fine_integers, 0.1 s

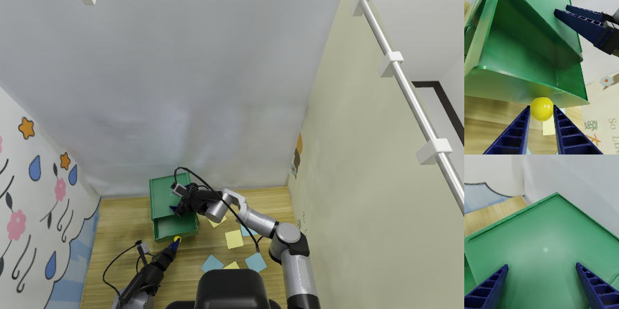R 504 205 225, 35 75 -56, 91 -42 -1, 86. L 328 199 186, 83 -35 -43, 12 -64 76, 30. Camera 67 -22 1368, 49 -2 -87, -3 -100 0
50387,20453,22498,-20284,-12863,-10684,8591,32841,19853,18563,21017,6507,10638,3009

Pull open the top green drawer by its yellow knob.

50318,20155,21914,-20394,-12973,-10596,8522,30734,19376,18467,21032,6492,10591,1664
